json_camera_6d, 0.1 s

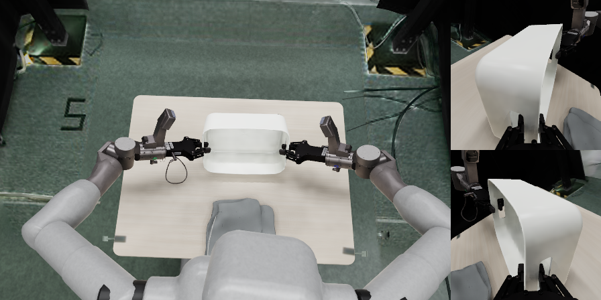R 191 -1 1219, -90 -13 42, 41 -63 67, 19. L -63 -8 1220, 92 -5 39, 32 66 -68, 20. Camera 1286, 0 -35 -94
{"right": {"position": [0.191, -0.001, 1.219], "rotation": [-0.174, -0.769, -0.615, 0.405, -0.625, 0.667], "gripper": 0.019}, "left": {"position": [-0.063, -0.008, 1.220], "rotation": [0.219, -0.753, -0.620, 0.322, 0.656, -0.683], "gripper": 0.020}}

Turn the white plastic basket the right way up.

{"right": {"position": [0.194, -0.006, 1.213], "rotation": [-0.120, -0.855, -0.505, 0.432, -0.503, 0.749], "gripper": 0.008}, "left": {"position": [-0.067, -0.014, 1.215], "rotation": [0.170, -0.845, -0.506, 0.364, 0.531, -0.765], "gripper": 0.008}}
